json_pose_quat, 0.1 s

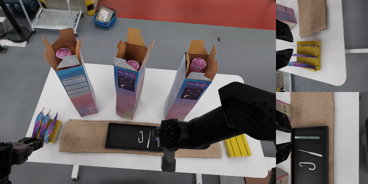R 421 -151 99, 31 -1 -95, 6 100 0, 22. L 379 381 135, 57 -8 -82, 15 99 0, 17. Camera 156 2 937, 50 -5 -86, -1 -100 5
{"right": {"position": [0.421, -0.151, 0.099], "rotation": [0.156, 0.030, 0.987, -0.002], "gripper": 0.022}, "left": {"position": [0.379, 0.381, 0.135], "rotation": [0.300, 0.070, 0.951, -0.022], "gripper": 0.017}}

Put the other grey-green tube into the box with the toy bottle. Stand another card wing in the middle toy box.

{"right": {"position": [0.419, -0.149, 0.078], "rotation": [0.155, 0.036, 0.987, -0.007], "gripper": 0.023}, "left": {"position": [0.388, 0.380, 0.122], "gripper": 0.018}}
